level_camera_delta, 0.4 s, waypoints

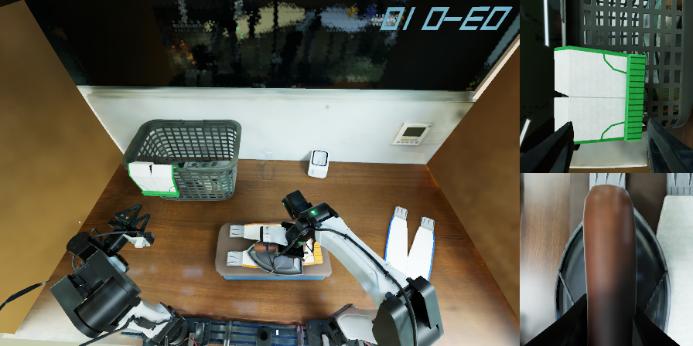R 51 708 275, -42 91 0, 1 1 100, 29. L -417 662 389, 40 3 91, 1 100 -4, 58. Camera 862, -1 76 65, 100 2 0

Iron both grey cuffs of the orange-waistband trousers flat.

R494519498499499499471 L500500500500500500499
